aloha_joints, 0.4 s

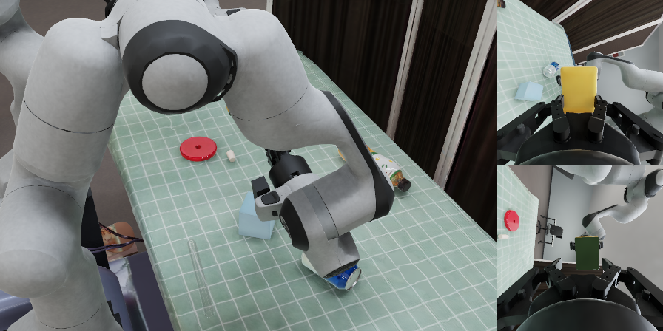R joints -14 23 4 -137 83 71 53, 417 -47 272, -6 95 29, -20 -30 93, 85. L joints 26 -16 -26 -151 -82 101 16, 392 25 307, 3 -94 -34, -25 -34 91, 55. Camera 77 -880 901, 27 73 -63, 94 -35 0
[0.446, -0.287, -0.455, -2.641, -1.431, 1.756, 0.272, 0.65, -0.239, 0.403, 0.079, -2.393, 1.448, 1.244, 0.926, 1.00]

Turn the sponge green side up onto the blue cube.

[0.445, -0.280, -0.456, -2.637, -1.430, 1.759, 0.269, 0.48, -0.244, 0.404, 0.089, -2.377, 1.506, 1.207, 0.916, 1.00]
